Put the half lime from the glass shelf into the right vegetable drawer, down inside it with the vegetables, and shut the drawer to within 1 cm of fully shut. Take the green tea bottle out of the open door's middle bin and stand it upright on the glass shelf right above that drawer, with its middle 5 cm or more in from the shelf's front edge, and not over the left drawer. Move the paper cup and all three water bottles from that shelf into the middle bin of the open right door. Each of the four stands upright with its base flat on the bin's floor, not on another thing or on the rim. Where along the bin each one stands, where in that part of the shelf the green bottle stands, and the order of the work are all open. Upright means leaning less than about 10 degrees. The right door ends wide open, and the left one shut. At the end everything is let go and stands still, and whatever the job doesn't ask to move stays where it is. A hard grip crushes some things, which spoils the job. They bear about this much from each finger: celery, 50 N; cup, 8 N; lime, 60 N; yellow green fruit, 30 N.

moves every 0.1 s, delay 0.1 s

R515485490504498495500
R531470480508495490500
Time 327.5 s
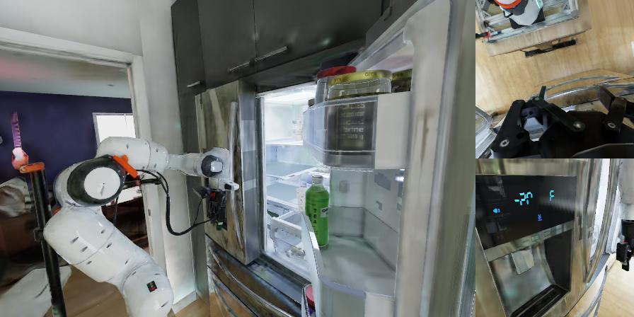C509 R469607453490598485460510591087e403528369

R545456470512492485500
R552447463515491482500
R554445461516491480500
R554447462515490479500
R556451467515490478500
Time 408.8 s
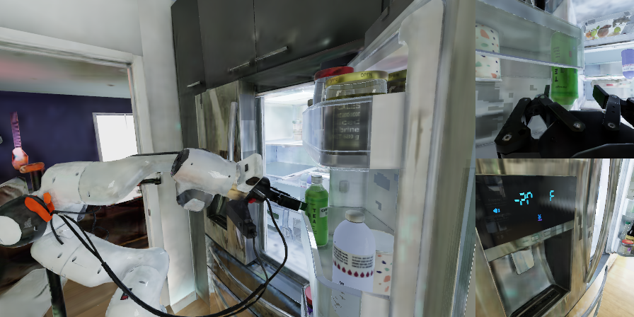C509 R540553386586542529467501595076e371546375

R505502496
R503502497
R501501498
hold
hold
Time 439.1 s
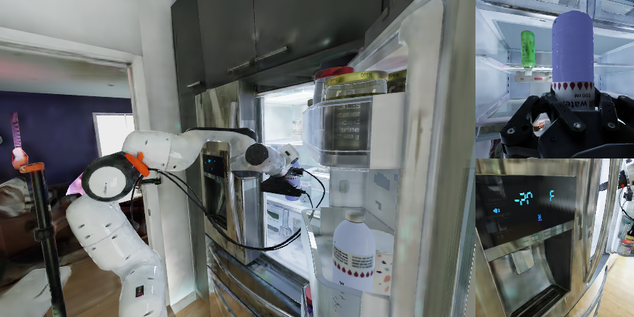C509 R557550462555536575419501559059e412526377

R478488463496505493490
R479488461496505492490
R478486456495506491490
R482490464495505492490e463512495
R482489462495506490490
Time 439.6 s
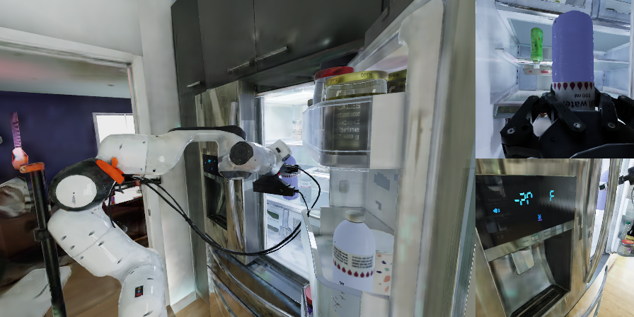C509 R551544451560533573422504563059e402528372

R483488460494506488490
R483487456494506486490
R486490465494505488490
R486489463495505487490
R487488460495506486490
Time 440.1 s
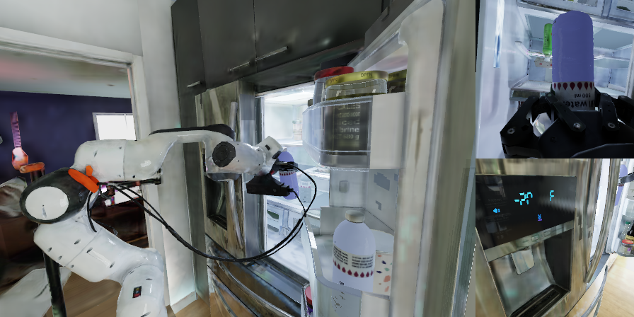C509 R546539438568527568427512567059e391533369

R487485455495507484490
R489489464495505486490
R488487463495505486490
R488487461495506485490
R488484457494507483490
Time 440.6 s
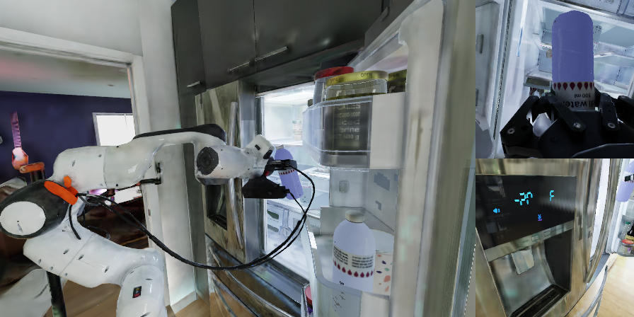C509 R543534425575518564433521572059e383538365

R489488467495505486490
R489487466495505486490
R489487464495506485490
R489485459494507484490
R498492457495506485490
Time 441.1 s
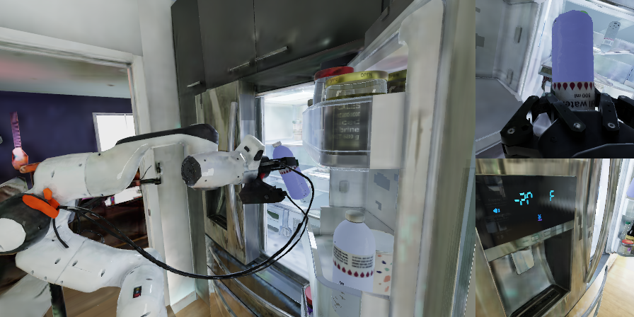C509 R540529411581508558443530576059e378542361

R507500458495506488490e504508469
R510504468495505491490e509504471
R519513475496505495490
R524517480497505497490
R521514487496504498490
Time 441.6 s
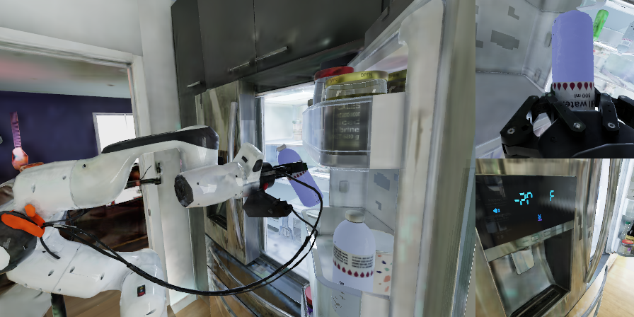C509 R543530396585500552451533581059e379544353

R526516488497507502490
R530515490499509506490
R532514492501511511490
R532514494501512516490
R532512496502512519490
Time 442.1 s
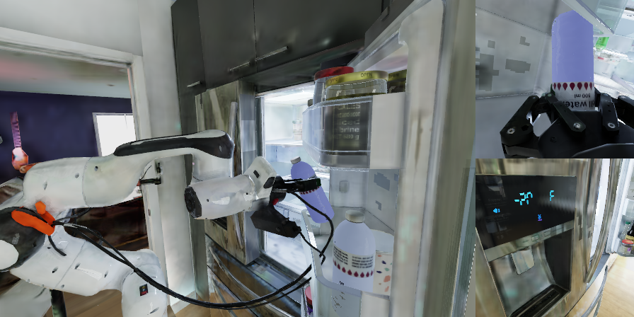C509 R551540390589505545455523586059e385540353

R530511497502513521490
R528515496502515521490
R527522494502516521490
R523527495501515518490
R519527495500513514490
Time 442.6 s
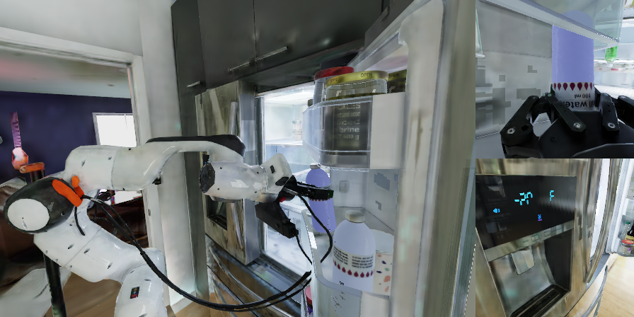C509 R560547389591526533465504594059e390533368

R515522496499510510490
R511515497498508507490
R507510498497505504490
R504507499496503502490
R503507499495502500490
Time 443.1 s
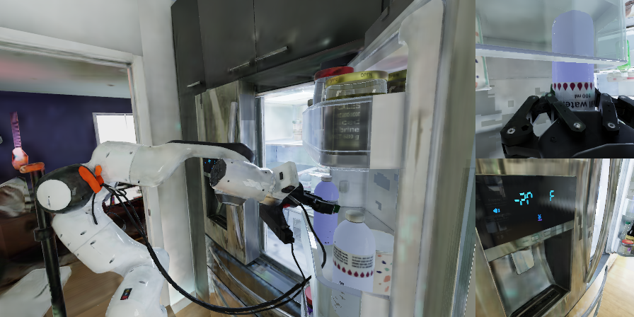C509 R564556388590537524476496597059e395530379

R502507499495502500490
R501508498495502499490
R501508499495502499490
R501505500495501498490
R501505500495501499490
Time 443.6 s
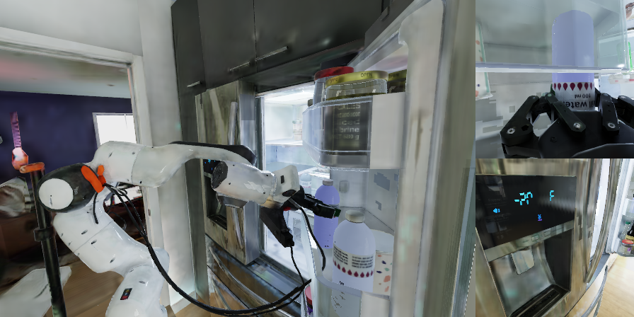C509 R564558387590537523477495597059e396530379

R501505500494500499490
R501505500494500499490
R501505500494500499490
R501505500494500499490
R501505500494500499490
R501505499495500500490
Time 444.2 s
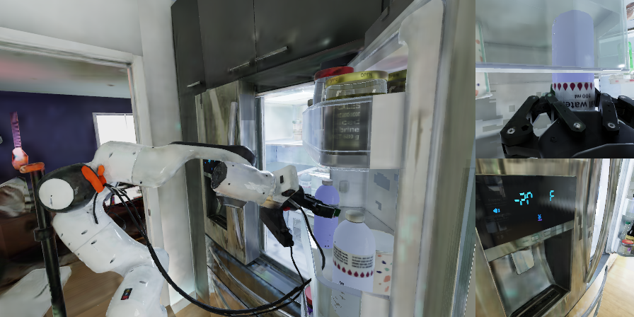C509 R564559388590537523477497597059e396530379

R501505499497500500490
R501505498
R501505497
R500505497
R500505497
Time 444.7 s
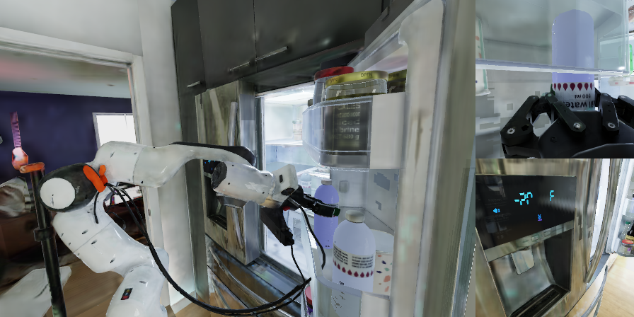C509 R564559388590537522477500597059e396530379

R500505497
R500505497499501501517
R500505497499501501517
R500505497499500501517
R500503498500500501512
R500497502
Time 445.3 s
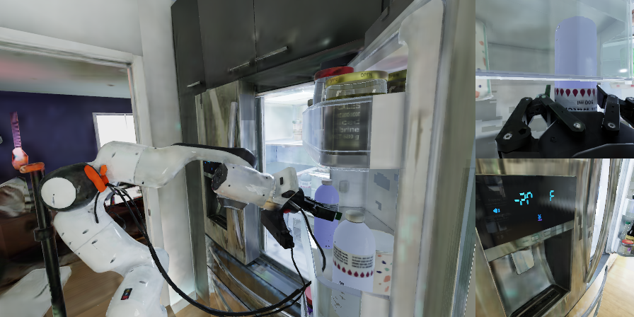C509 R564562386590539520478501597076e396530379

R499492503
R499491504
R499491504
R499492504
R499494503
R499497503
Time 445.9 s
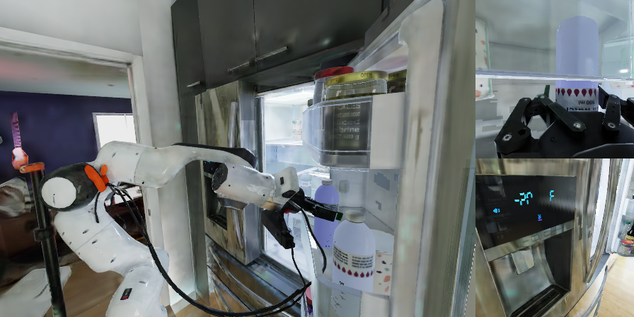C509 R564560387590538521477501597076e396530379

R499499503
R486495499
R473489495
R473490494
R462485498500498500500
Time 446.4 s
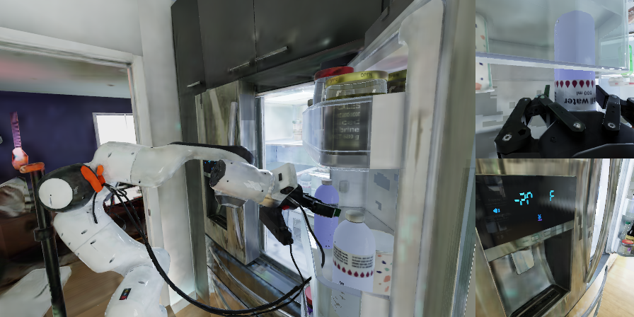C509 R561556386590537522476500597076e392532381

R454482504499496501500
R452474521498490503500
R453466535498485504500
R457462547498482504500
R463458553498480504500
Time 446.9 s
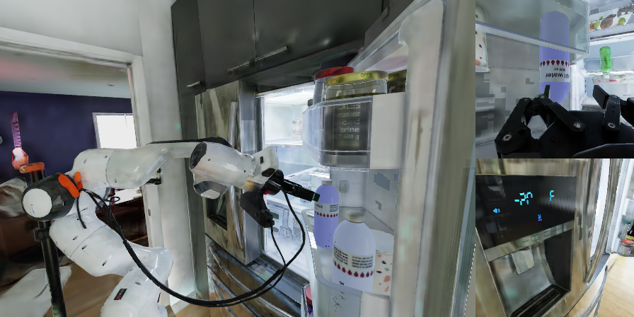C509 R546546395585541534463501593076e379539386

R473463550498481504500e495503486
R481468546499483503500e504496482
R488472544500483503500
R494481532501487502500
R500485534501488502500
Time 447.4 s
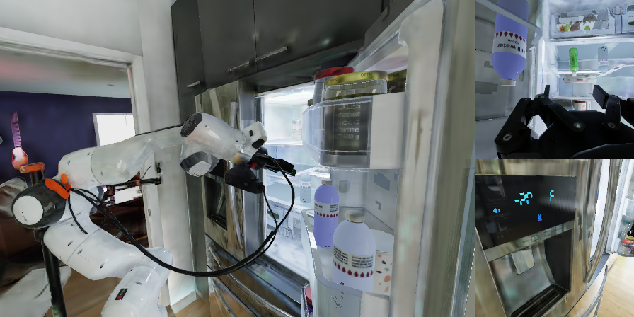C509 R536534412574546549444502583076e376541384

R504489539501488502500
R506490547501486502500
R507492539501489501500
R511496541501489501500
R515500543502490500500
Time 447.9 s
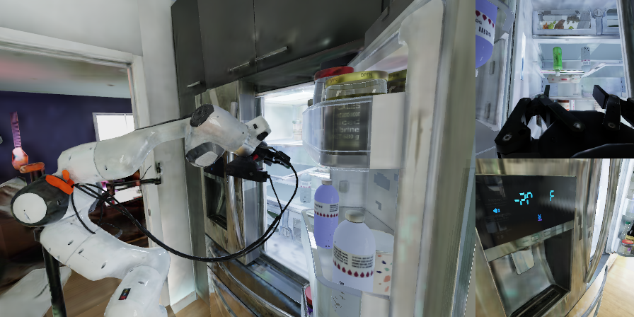C509 R535532423567548557435501576076e379539380

R517503549502489500500
R516501541503491499500
R520503540503491497500
R524505540503492496500
R527509544504492496500
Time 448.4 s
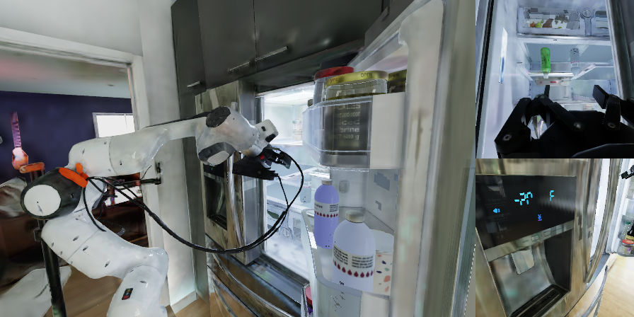C509 R539536438559550563428499569076e387534379

R524507537503494496500
R526510537503494496500
R527511538504495496500e537486495
R529513542504494495500
R525510535504495496500
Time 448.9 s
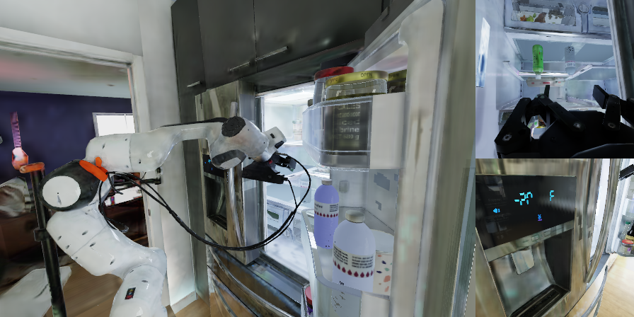C509 R544541449556549567424498565076e395530378

R526512535503495496500
R528513536504496496500
R529516540504496495500
R525513534503496496500
R526515536503496496500
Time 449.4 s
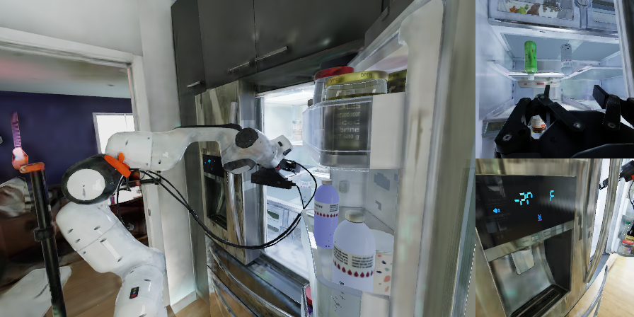C509 R552548461553546571420497561076e407527379

R528515537503496496500
R530517541503496495500
R526514535503497496500
R527516537502497496500
R528517538503497496500
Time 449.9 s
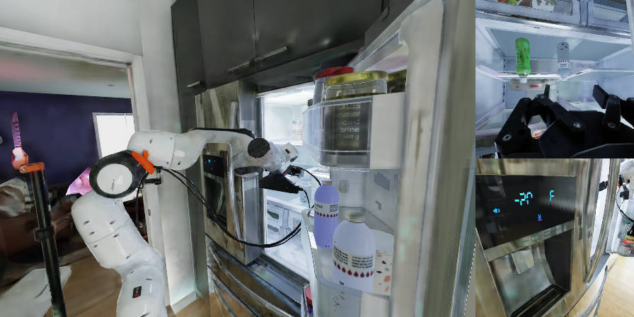C509 R558554472550544575418497557076e419525382

R529519542503497496500
R525516535502498496500
R527518536502498496500
R528519538502498496500
R529521541503497496500
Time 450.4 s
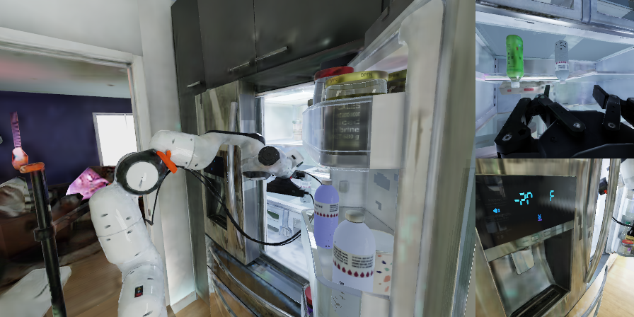C509 R564560482547542577415497553076e429525386

R525518535502498496500
R527520536502498496500
R528520538502498496500
R529522542502498496500
R525519536502499496500
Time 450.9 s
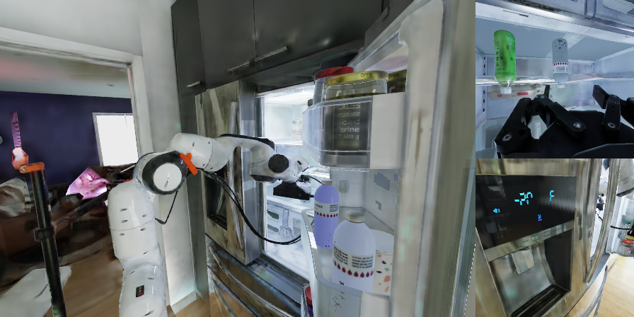C509 R571566493544540581413497549076e441527391

R526521537502499496500
R526522539502498496500
R528524543502498496500
R524521536502499496500
R525523538502499496500
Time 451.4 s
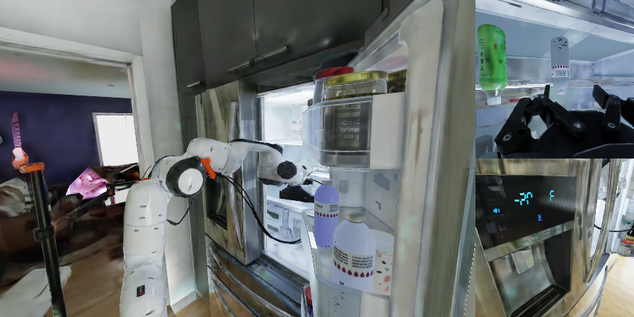C509 R579574505540538583411497545076e453532398

R526524540502499496500
R527525542502498496500
R524522537502499496500
R523521534501499496500
R520519531501500496500
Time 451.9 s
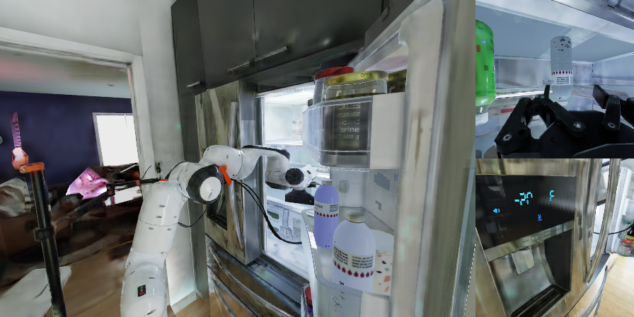C509 R586580515537536586409497541076e463538404

R517517529501500496500
R515516527501500496500
R513516524500500496500
R511515521500500496500
R509514519499500496500
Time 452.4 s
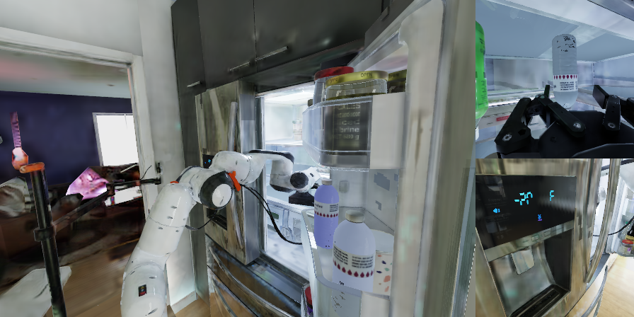C509 R590583521536534587408497540076e469543407

R508514518499500497500
R507513517499500497500
R506514517499500497500
R505513515499500497500
R503513513499500497500
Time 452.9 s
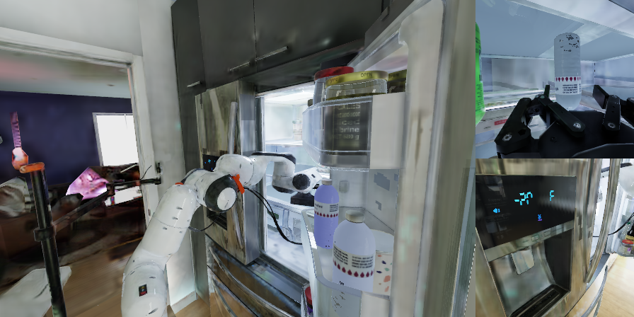C509 R592584524536533587408497539076e472546409

R501512512498500497500
R500511511498500497500
R499510510498500497500
R499510509498500497500
R500510508498501498500
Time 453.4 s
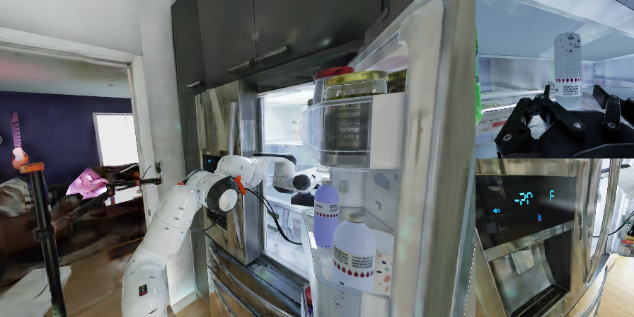C509 R593585525536532588408498539076e473548410

R501508505
R502504502
R502500499
R502498497
R501498497
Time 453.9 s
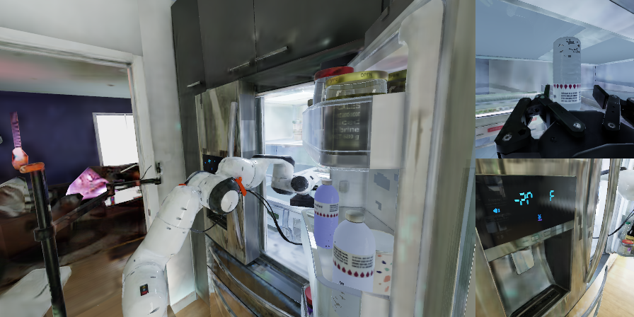C509 R593587528537533587408500539076e474549412

R500499498
hold
R498500500
R498500500
R498500500
R498500500
hold
R502500509500495500500
R506500519500490500500
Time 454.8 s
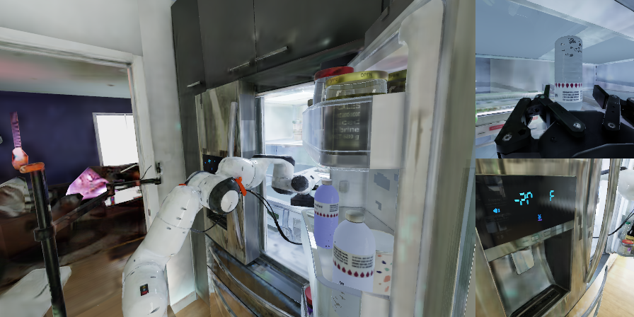C509 R593587528537533587408501539076e475550413

R510500528501487501500
R515501532501488502500
R516502527502491502500
R515502526502494502500
R513501524502496501500
